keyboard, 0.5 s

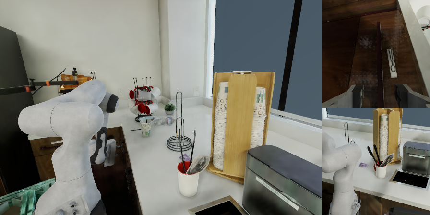R -357 621 1092, 70 16 69, 17 -98 6, 40. Camera 506, -1 26 97, 100 4 0

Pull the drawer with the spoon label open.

> d16 f4 w16 x5
